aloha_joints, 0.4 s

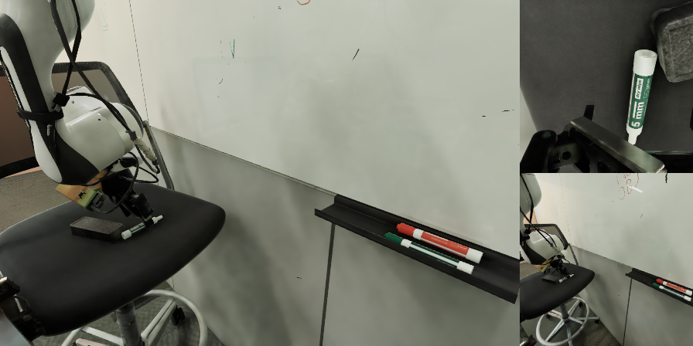R joints 18 41 3 -121 -77 171 96, 506 255 -94, 29 0 -96, 1 100 0, 89. Camera 163 -375 301, 75 54 -38, 58 -81 -1
[0.316, 0.714, 0.048, -2.105, -1.344, 2.988, 1.675, 1.00]

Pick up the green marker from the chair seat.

[0.337, 0.757, 0.026, -2.070, -1.381, 3.003, 1.724, 0.95]
